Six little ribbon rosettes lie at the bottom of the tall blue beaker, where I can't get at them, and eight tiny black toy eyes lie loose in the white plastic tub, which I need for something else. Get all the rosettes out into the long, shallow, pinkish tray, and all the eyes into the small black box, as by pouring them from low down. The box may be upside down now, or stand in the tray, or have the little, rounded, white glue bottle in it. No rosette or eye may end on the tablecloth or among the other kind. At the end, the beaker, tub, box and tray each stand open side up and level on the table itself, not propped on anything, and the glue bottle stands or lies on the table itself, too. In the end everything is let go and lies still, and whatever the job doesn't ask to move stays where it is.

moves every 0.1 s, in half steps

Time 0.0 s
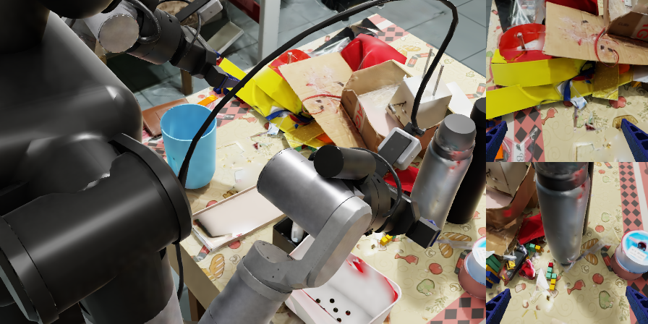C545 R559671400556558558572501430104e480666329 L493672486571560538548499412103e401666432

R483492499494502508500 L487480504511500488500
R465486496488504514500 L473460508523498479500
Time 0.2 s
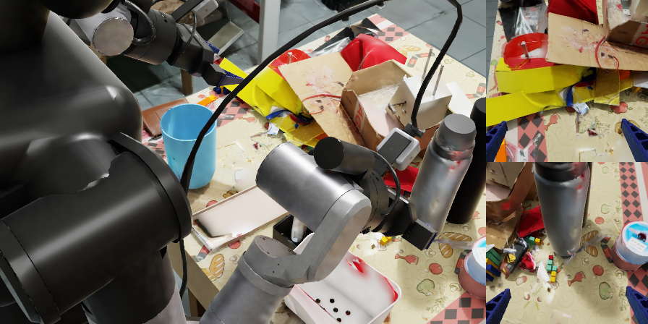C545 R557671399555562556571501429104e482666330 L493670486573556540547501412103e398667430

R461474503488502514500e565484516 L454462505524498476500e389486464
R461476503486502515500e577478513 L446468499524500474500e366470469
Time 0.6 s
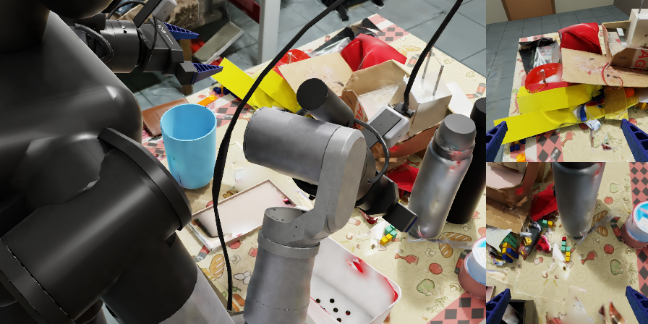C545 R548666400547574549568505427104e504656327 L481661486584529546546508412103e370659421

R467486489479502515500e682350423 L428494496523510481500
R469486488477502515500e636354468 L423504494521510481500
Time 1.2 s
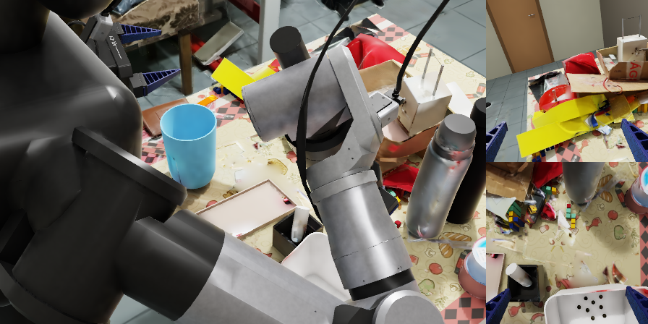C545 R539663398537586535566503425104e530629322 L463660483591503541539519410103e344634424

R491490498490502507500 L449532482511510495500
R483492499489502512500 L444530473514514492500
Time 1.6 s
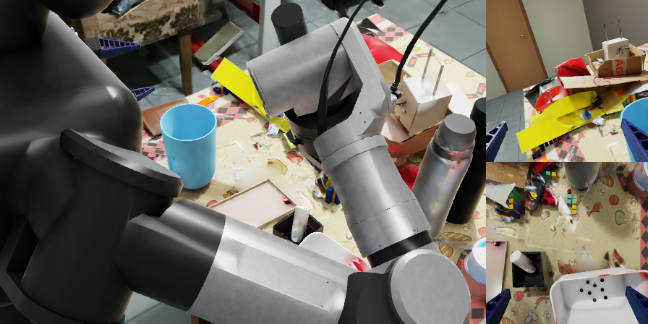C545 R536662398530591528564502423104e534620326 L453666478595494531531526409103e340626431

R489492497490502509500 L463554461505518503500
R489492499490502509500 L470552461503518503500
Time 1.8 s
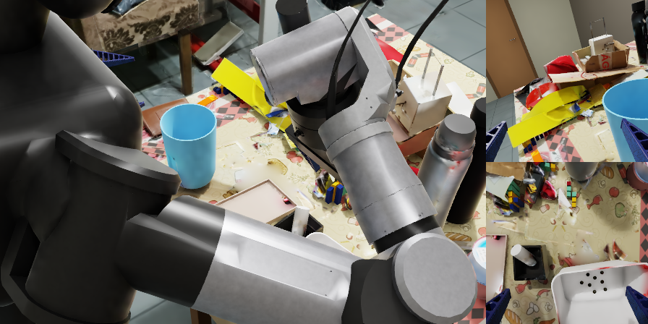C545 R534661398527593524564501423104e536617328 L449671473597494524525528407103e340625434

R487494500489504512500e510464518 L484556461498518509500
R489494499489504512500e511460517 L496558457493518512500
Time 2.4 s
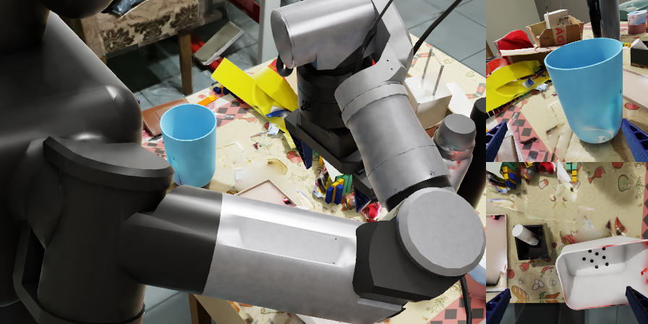C545 R531660397515598512561501421104e537609333 L450686462599509506504520402103e343624443

R498498501495502506500e506458500 L514524477488512510500
R506498498 L511524482489510512500
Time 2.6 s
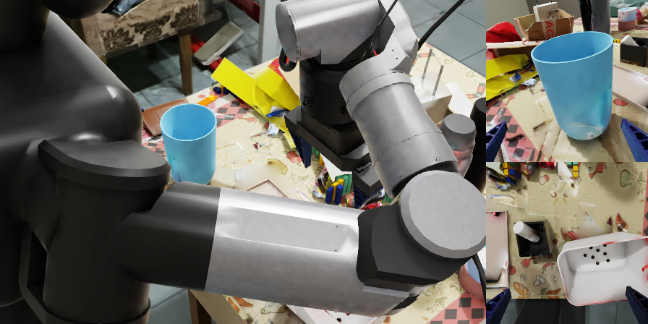C545 R531659397514598511560501420104e538606333 L451689460599513501499516401103e344624446

L510516485490510509500
L509512487492508507500
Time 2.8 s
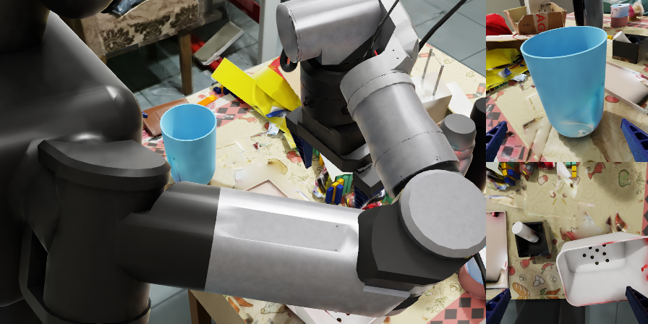C545 R531659397514598511560501420104e538604333 L452691458599516498495512401103e345623448

Re504462493 L508510491493506506500
Re503452491 L506508492492506507500
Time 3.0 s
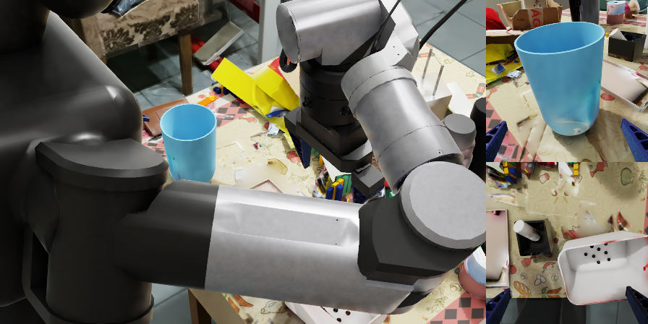C545 R531659397513599511560501420104e538602332 L452692457598519495493509401103e346623450

R504498499 L506506492490508507500
L506508492490508507500
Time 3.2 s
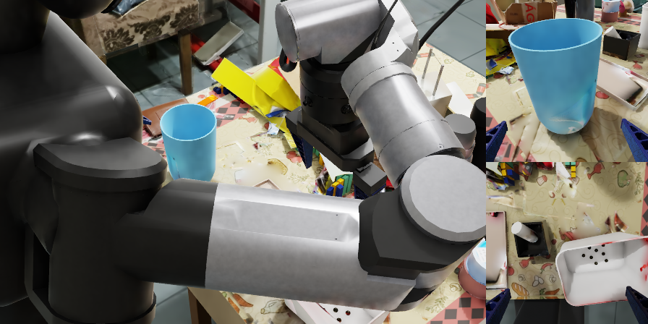C545 R531659397514598511560500420104e538601332 L453693457597521491490505401103e347621453

L508508491490508507500
Re500454492 L505506494492506507500
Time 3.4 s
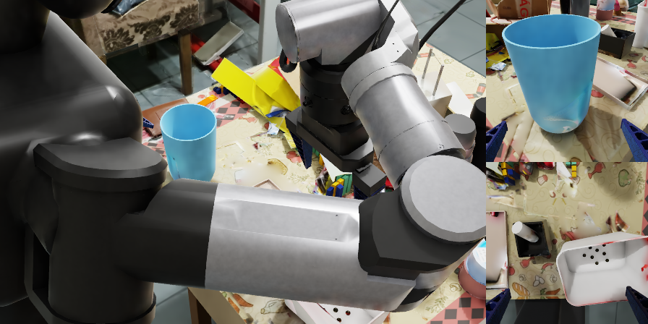C545 R530660397513599511560501420104e539599332 L453694456597523488488501401103e348621455

Re500456494 L503502497497504503500
R506498498
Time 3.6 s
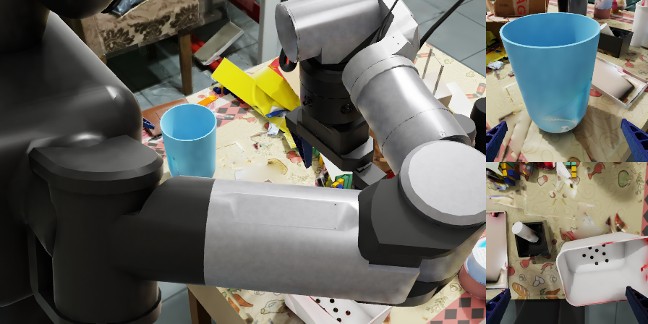C545 R531659397514598511560500420104e539596331 L454694456596524487487500401103e349620456

hold
hold
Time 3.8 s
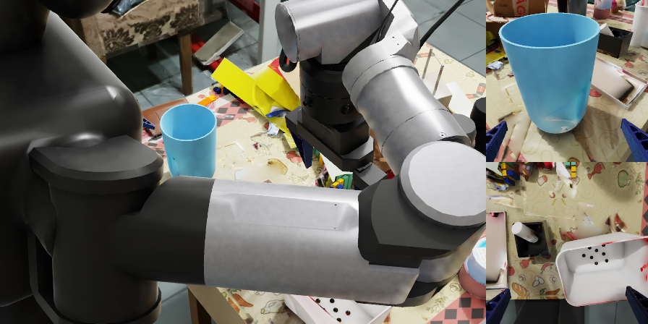C545 R531659397514598511560500420104e539596331 L454694456596524487487500401103e349620457

hold
hold
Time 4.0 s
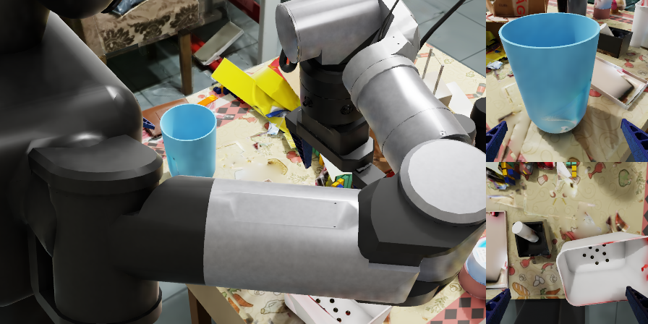C545 R531659397514598511560500420104e539596331 L454694456596524487486500401103e349620457

hold
hold
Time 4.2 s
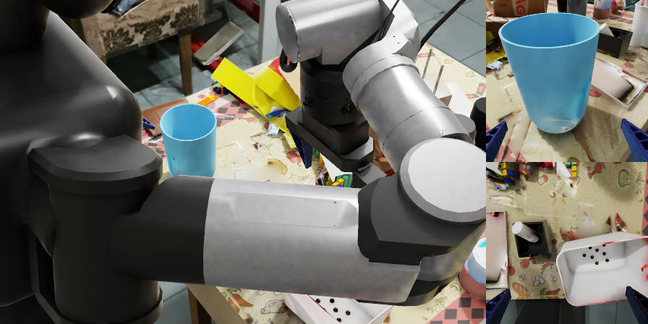C545 R531659397514598511560500420104e539595331 L454694456596524487486500401103e349620457

hold
hold
R493512525505488494490
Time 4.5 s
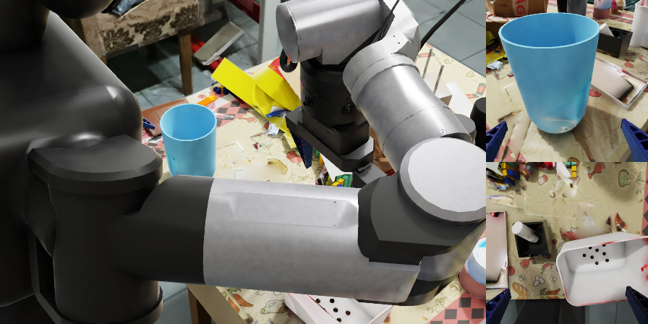C545 R531659397514598511560500420104e539595331 L454694456596524487486500401103e349620457

R488524550512476490490
R481538554512474490475
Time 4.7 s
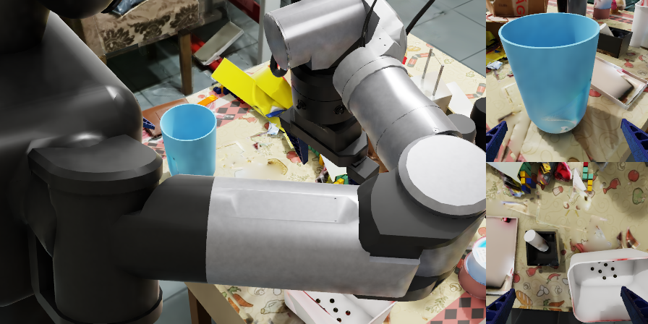C545 R530662404517597518568501427090e538597334 L454694456596524487486500401103e349620457

R483550549510478493479
R482548543509480495489
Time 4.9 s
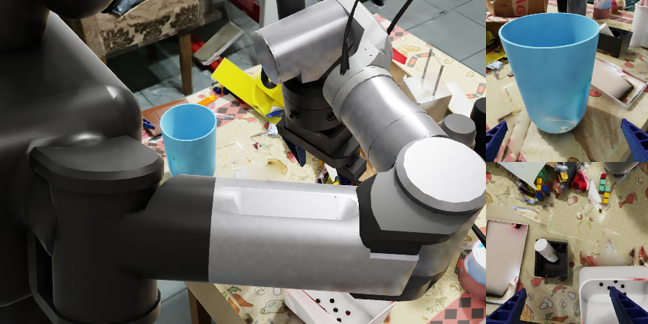C545 R529667410518595523574502433075e538600336 L454694456596524487486500401103e349620457

R484550538508482493479
R484556538508480493480
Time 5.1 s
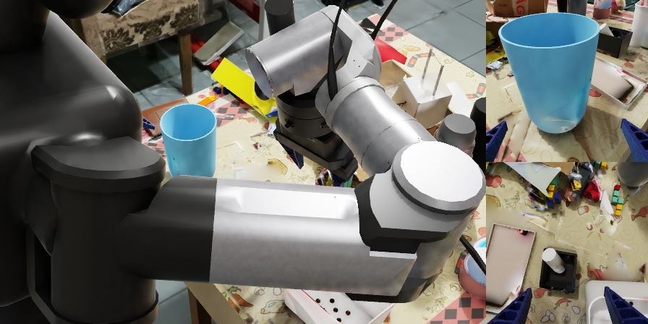C545 R528672414520594528578502438061e538604337 L454694456596524487486500401103e349620457

R482554530507482494489
R488548522507484494488
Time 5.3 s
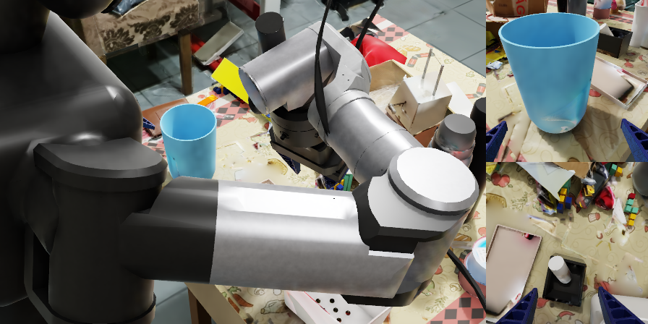C545 R527677418520592532582502443053e537607338 L454694456596524487486500401103e349620457

R490542515507484496489
R491536511505488496494
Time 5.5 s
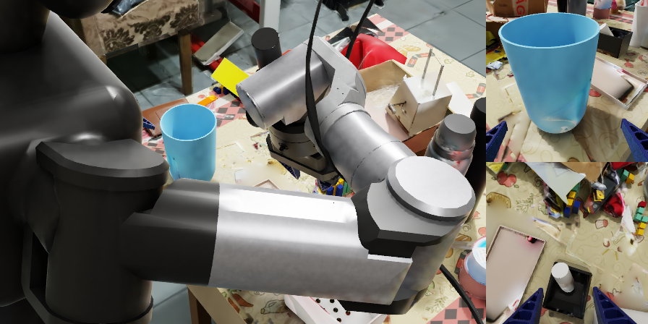C545 R526681419520591536585502448045e537609338 L454694456596524487486500401103e349620457

R492528509505490496500
R492522507504492499500
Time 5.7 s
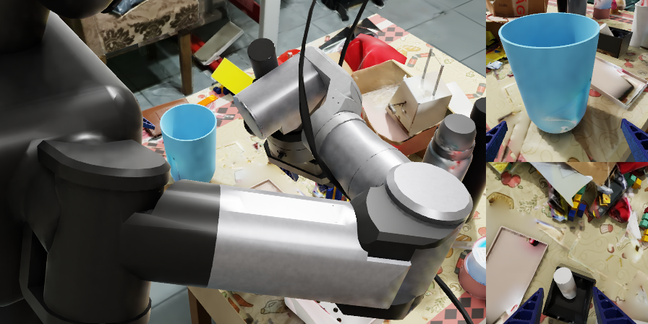C545 R526683421520590538587501451045e537611337 L454694456596524487486500401103e349620457

R495520504503490497500
R497516503505490496500
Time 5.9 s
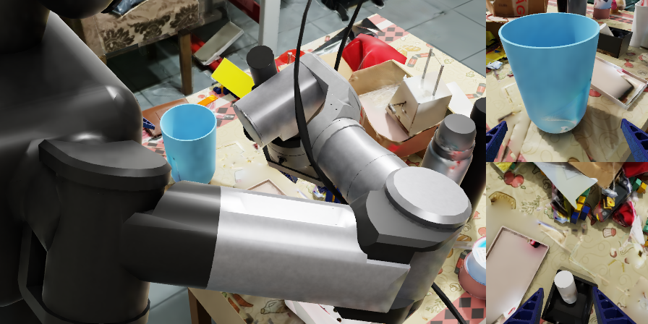C545 R525685421520589541589501454045e537612337 L454694456596524487486500401103e349620457

R494516500503492497500
R496514499503492497500
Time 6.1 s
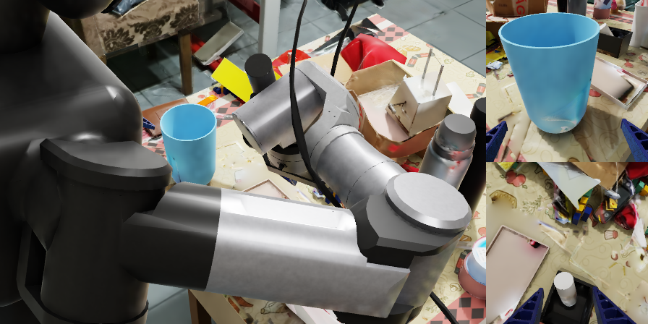C545 R525686422520588543590500456045e537613336 L454694456596524487486500401103e349620457

R494514502506490498500
R496514501505490496500
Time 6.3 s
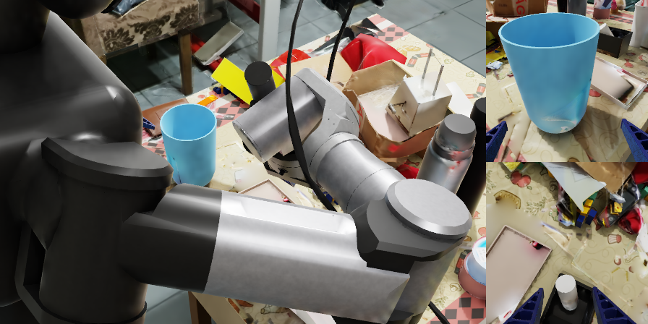C545 R525687422520587545592500460045e537613334 L454694456596524487486500401103e349620457

R498510499
R495506497
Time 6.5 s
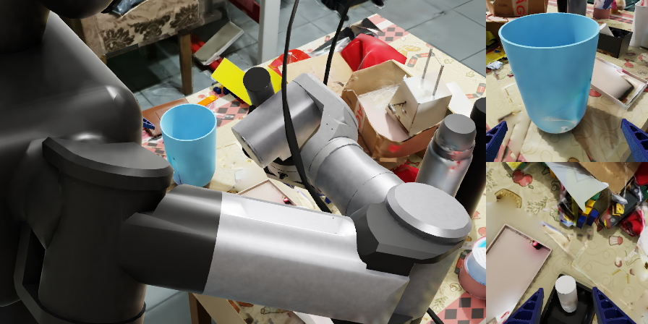C545 R525688422520586546592500461045e536614334 L454694456596524487486500401103e349620457

hold
R498502499
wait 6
R498528499500490500500 L523516508498500492500
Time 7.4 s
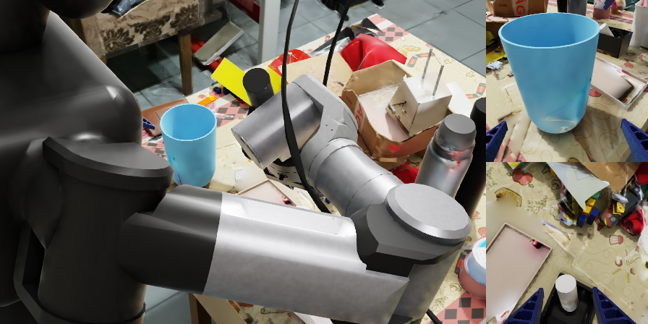C545 R525689422519586547593500463045e536614333 L455694456596523486486500401103e350622457

R496558499500480500500 L548532513497500484500
R500558494498486501500 L544530514500500485500
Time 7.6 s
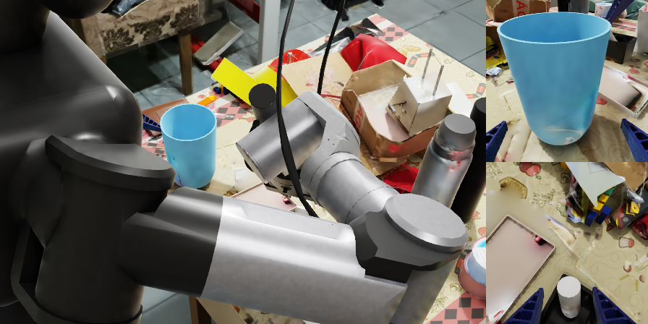C545 R524695422515586548595500470045e536617332 L460697457598517486486500401103e353629456

R503544495 L550522506500500492500
R502540499 L562518498
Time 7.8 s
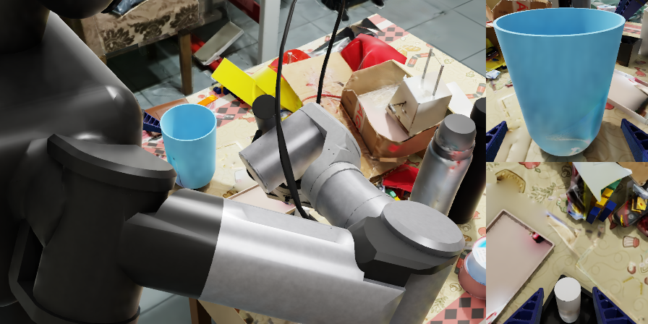C545 R524699422515586548596500471045e535619332 L465700457598515486486500401103e357634456

R499534496 L553510497
R499518498498500501472 L543506496
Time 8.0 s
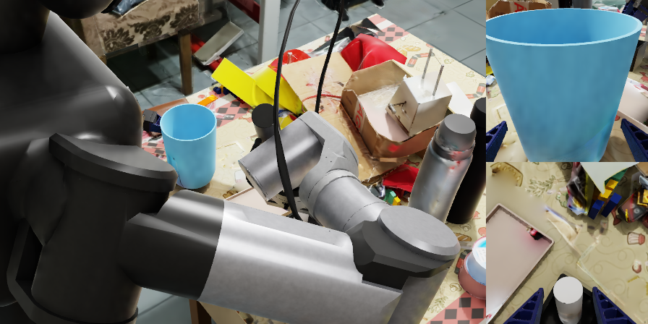C545 R524702422515586548596500471039e535620332 L470700457598515486486500401103e360637457

R502506499498500501472 L544508495
R502502499500500500485 L528504496499498498471
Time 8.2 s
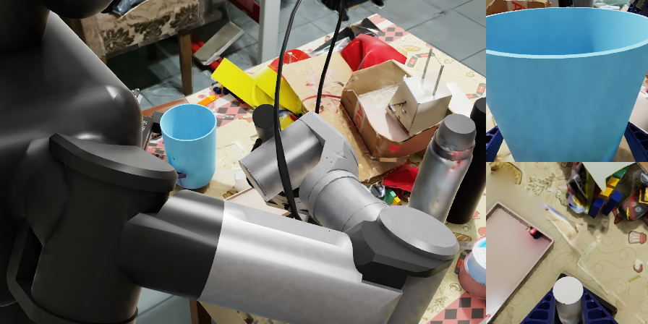C545 R524702422514587548596500471024e535620332 L475701456598514486486500401097e361639457

R502502501500500500494 L508502500499498498471
R502472499500500500494 L501504502500500500484
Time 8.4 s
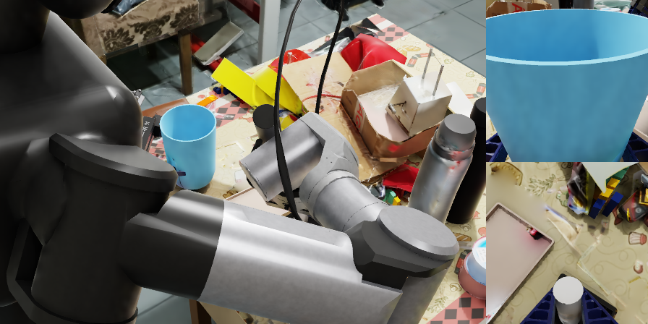C545 R524702421514587547596500471024e535620332 L475701456598514486486500401087e362640456

R502442499500500500494 L501504502500500500489
R502438508502500499504e507482496 L501504502500500500489
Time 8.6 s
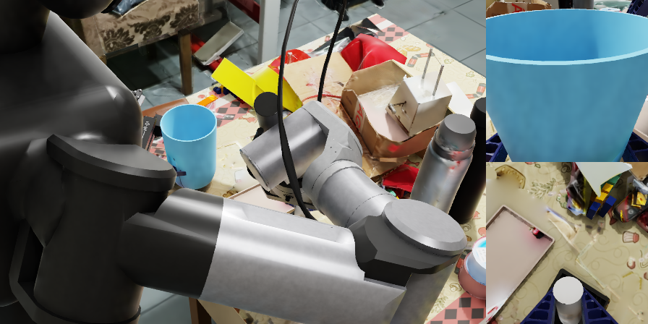C545 R524696421514587547596500471024e536617332 L475701456598513486486500401087e362640457

R506440505492500502500e506476513 L501480483493500504489
R508436498483500505500 L506456463486502508490
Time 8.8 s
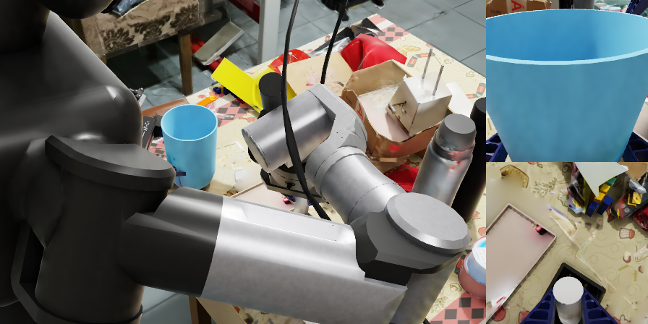C545 R524691420512590542596501471024e536614333 L475699454598516486486496401087e361638457

R536440502478500504500 L509452445477504507490
R553458495471500507500 L510464443473504508490
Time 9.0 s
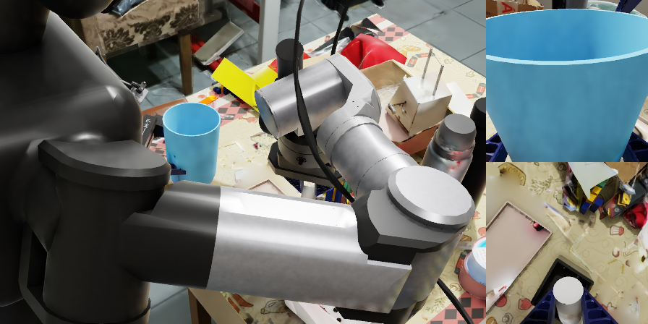C545 R527686419509594533596500472024e537610338 L476695448597518483486487402087e359635458

R568484490469502507500 L509476439472506510490
R572502491473502508500 L510476436474506510490
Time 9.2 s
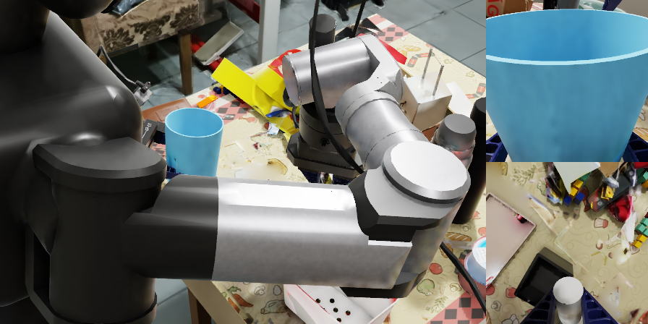C545 R534685418506597522596500472024e537607342 L477693442596521480485476404087e359633459

R552508491483504505500 L508482456483504507490
R541524492483504505500 L507486460485504505490
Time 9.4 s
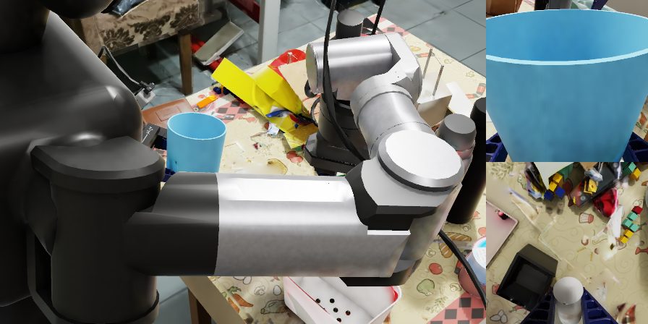C545 R539686417504599515596500472024e536608346 L478692438595522477484470406087e359633460

R541542490479500506500 L510488455481504508490
R546544486478502504500 L509486453481504508490
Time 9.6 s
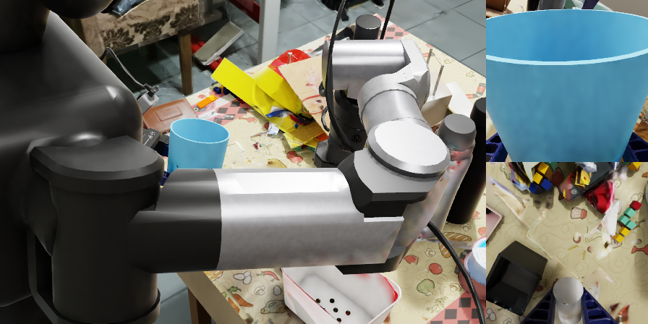C545 R543691415502600507596500472024e534609351 L478691433594524475485463408087e360633461

R536550489481504506500 L509484452481504508490
R527560494483504505500 L510488449479504508490
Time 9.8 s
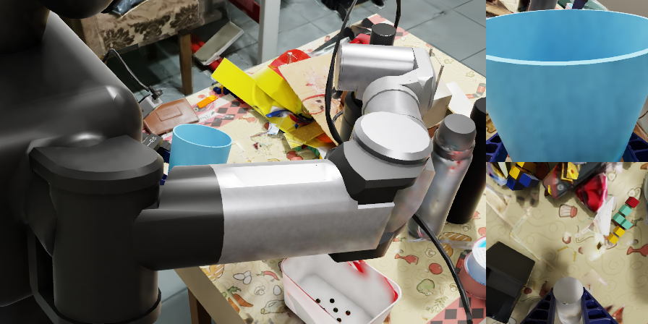C545 R546697415500600501596501472024e532612357 L479690428593525472485456411087e360633461

R523558493484502503500 L509488453481504508490
R517550495492502500500 L510488449478504509490
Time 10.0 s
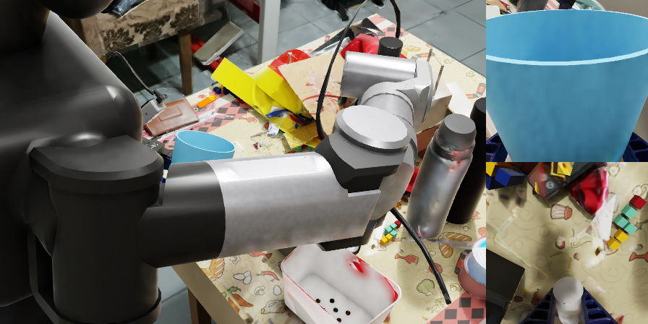C545 R548703414499600496596500472024e528615363 L480690424591527469486449415087e362634462

R513548496 L511486440472506510490
R505542494 L511488440472506512490
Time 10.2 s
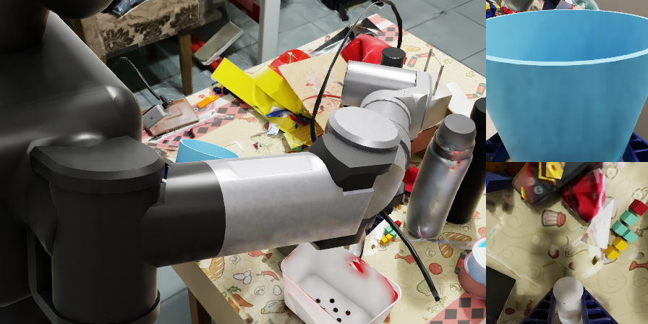C545 R549707414499600496596500471024e527617364 L480689419590527466487442420087e363634463

R501532496 L509490445473506514490
R502516499500500500521 L509490452470506513490
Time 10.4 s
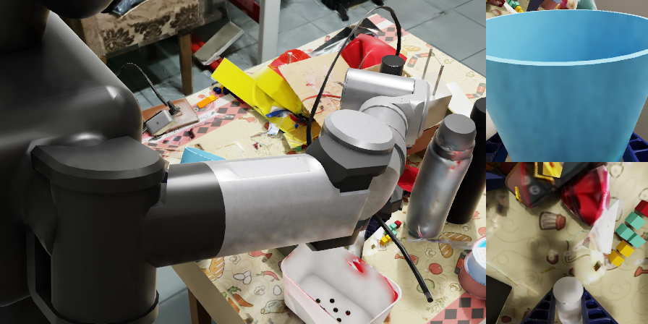C545 R549710414499600496596500471024e526618365 L481689413587529461489433426087e366635464

R502506499500500500521 L508490458472506512490
R502502499500500500513 L505496467475506514490
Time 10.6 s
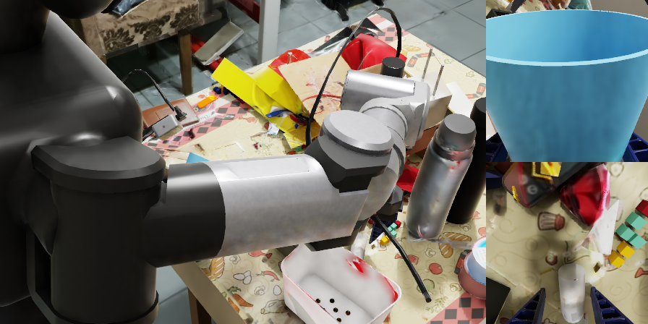C545 R549711413499600496596500471043e526619365 L482688408585529455492423436087e371635468

L503496474474506516490
R500470500 L504498484479504513490
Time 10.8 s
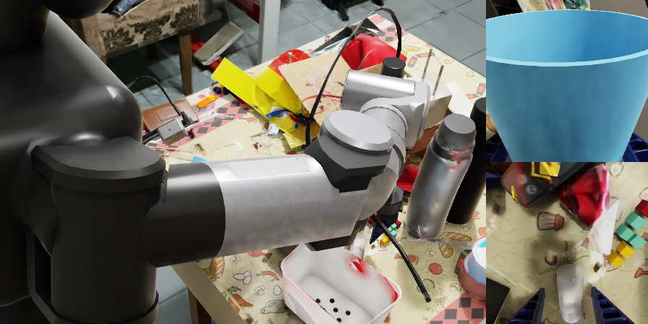C545 R549710413499600495596500471043e526618365 L482688405582529451496417444087e375634471

R500440500 L503498491484504509490
R504430507e518478482 L500500494484504509490
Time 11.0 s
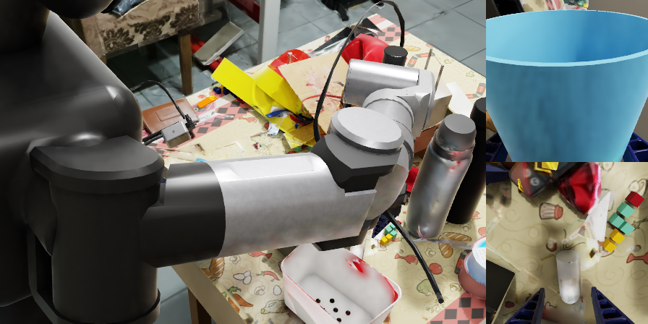C545 R549703413499600495596500471043e528616363 L482688404580529448499414450087e378633473

R500454508e508490491 L501498498492502507490
R495466506 L500500500493502506490
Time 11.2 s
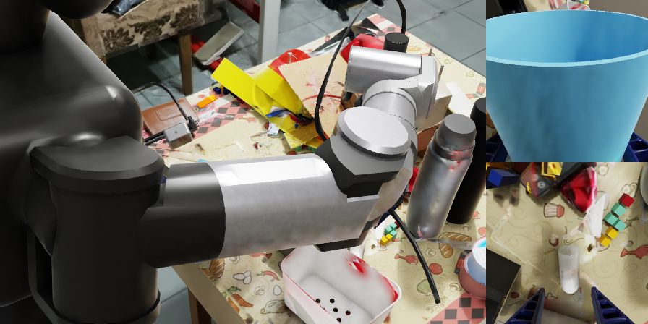C545 R549699413499600495596500471043e529614362 L482688404579530447501412452087e380631475

R500464500 L501496498491502505490
R502462506 L502498501493502504490
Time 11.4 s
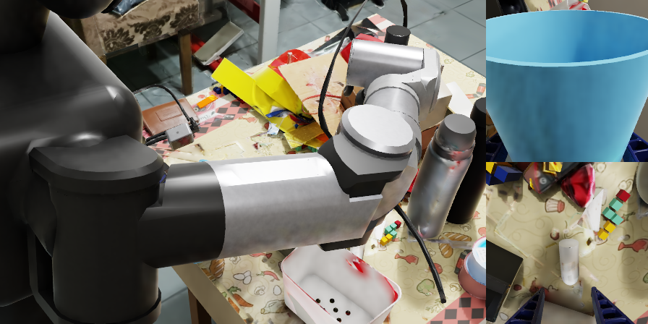C545 R549696413499600495596500471043e529613362 L482688403578530445502411455087e382630476

R501470504 L501498502493500504490
R501476504
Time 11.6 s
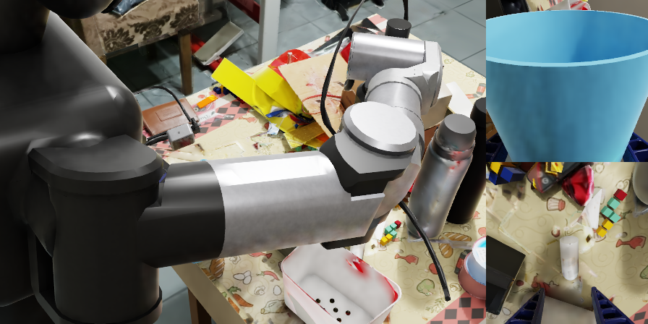C545 R549694413499600495596500471043e530612361 L482687404578529444503410457087e383630477

R501478504 L500500500496500501490
R501482504 L502498501494500502490
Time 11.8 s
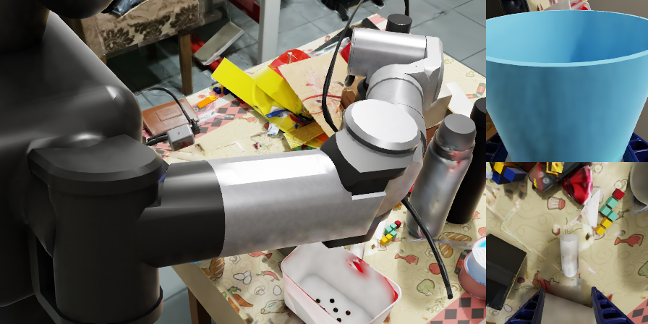C545 R549692413499600495596500471043e530611361 L482687403577529444504409459087e384629477

R501484504 L502498501
R501484502 L501498502498502501490
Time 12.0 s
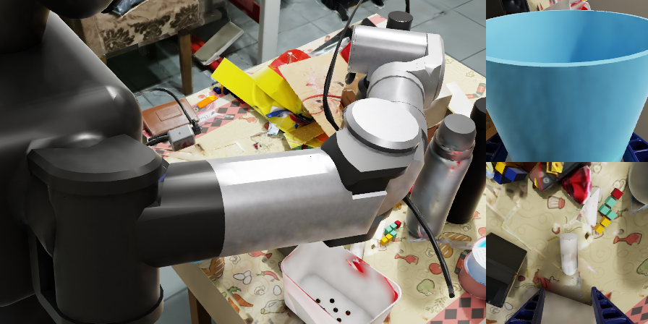C545 R549691413499600495596500471043e530610361 L482687403577529443504409460087e384629478

R501484504
R501484504 L501500504498500501490
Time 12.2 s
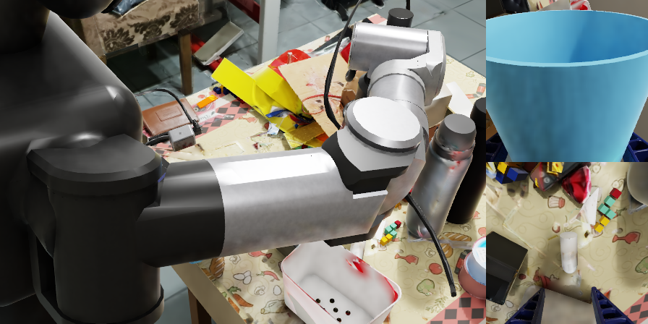C545 R549690413499600495596500471043e530610361 L482687403577529443504408460087e385628478

R501488504
R501494502
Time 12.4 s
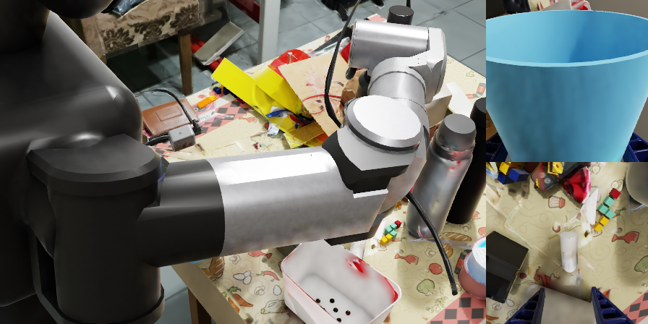C545 R549689413499600495596500471043e531610361 L482687403577529443505408460087e385628478

R501496502
R501496502
